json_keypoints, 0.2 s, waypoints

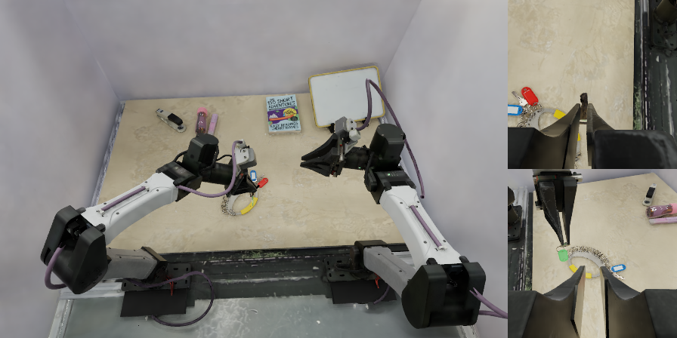R 236 -138 275, 23 97 -6, 97 -23 -1, 16. L 209 4 183, 3 -90 -43, -99 -10 14, 7. Camera -149 13 879, 52 -2 -86, -4 -100 -1
{"right": {"points": [208.2, -254.6, 282.6, 218.3, -133.9, 275.7, 253.6, -142.3, 275.2]}, "left": {"points": [205.8, 112.8, 234.2, 196.2, 3.0, 184.9, 222.8, 5.6, 181.1]}}

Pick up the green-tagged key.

{"right": {"points": [207.7, -230.9, 262.1, 197.7, -110.1, 256.3, 234.0, -112.6, 255.6]}, "left": {"points": [210.1, 121.4, 253.0, 187.1, 4.6, 234.7, 207.0, 2.7, 233.2]}}
